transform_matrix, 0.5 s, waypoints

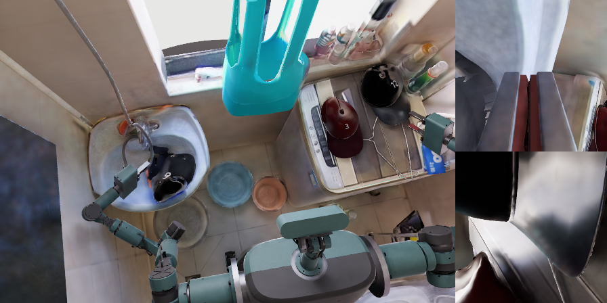R 449 -579 955, 77 30 -56, -50 -26 -82, 60. L 470 474 862, 61 -70 -39, 25 -29 92, 0. Camera 158 193 2127, 24 -4 -97, -17 -99 0
right matrix: 0.400 -0.501 0.768 0.449 -0.915 -0.264 0.304 -0.579 0.050 -0.824 -0.564 0.955; gripper: 0.060
left matrix: 0.756 0.250 0.605 0.470 0.655 -0.294 -0.696 0.474 0.004 0.923 -0.386 0.862; gripper: 0.000

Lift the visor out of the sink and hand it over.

right matrix: 0.400 -0.501 0.768 0.449 -0.915 -0.264 0.304 -0.579 0.051 -0.824 -0.564 0.955
left matrix: 0.819 0.188 0.542 0.474 0.564 -0.435 -0.702 0.473 0.103 0.881 -0.462 0.846; gripper: 0.064
